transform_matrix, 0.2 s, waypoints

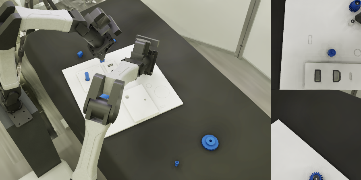R 526 58 31, 67 39 -63, 50 -86 0, 38. L 391 190 78, 46 -9 -88, -20 -98 -1, 7. Camera -62 -598 1098, 37 45 -81, 78 -63 0
right matrix: 0.546 0.503 0.671 0.526 0.313 -0.865 0.393 0.058 0.777 -0.004 -0.629 0.031; gripper: 0.038
left matrix: 0.864 -0.198 0.462 0.391 -0.178 -0.980 -0.088 0.190 0.471 -0.006 -0.882 0.078; gripper: 0.007

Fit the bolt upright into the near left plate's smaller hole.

right matrix: 0.504 0.496 0.707 0.515 0.295 -0.868 0.399 0.029 0.812 0.007 -0.584 0.081
left matrix: 0.859 -0.216 0.465 0.387 -0.191 -0.976 -0.101 0.188 0.476 -0.002 -0.880 0.070; gripper: 0.000
